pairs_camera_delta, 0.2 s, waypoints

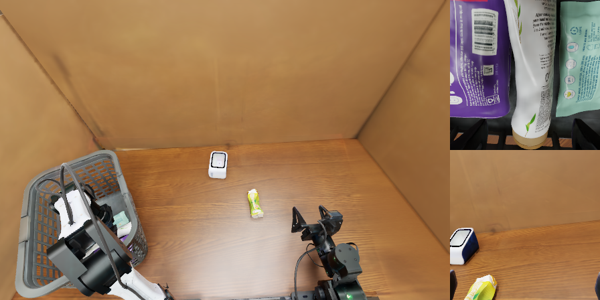R 289 207 675, -14 -72 68, 98 0 21, 100. L -424 295 727, 3 68 74, -57 -60 57, 58. Camera 851, -2 -67 -74

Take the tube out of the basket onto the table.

R: position x=+0 y=+0 z=+0 rotation rx=+0.1 ry=+0.0 rz=+0.0 | L: position x=+1 y=+18 z=+27 rotation rx=+0.1 ry=+0.4 rz=+0.4 grip=-1
